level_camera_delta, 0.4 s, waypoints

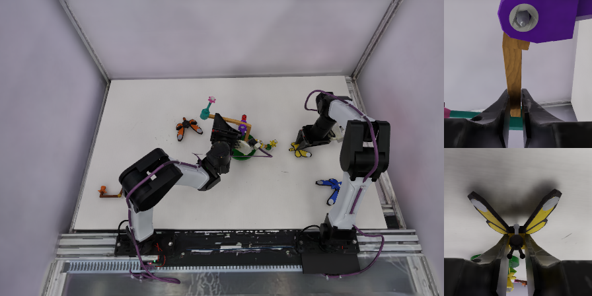R 275 932 510, -17 98 -5, 17 -3 -99, 18. L -35 781 544, 15 2 99, -18 98 1, 12. Camera 968, -3 88 48, 100 3 0

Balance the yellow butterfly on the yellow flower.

R495406439503499500482 L500500500500500500488
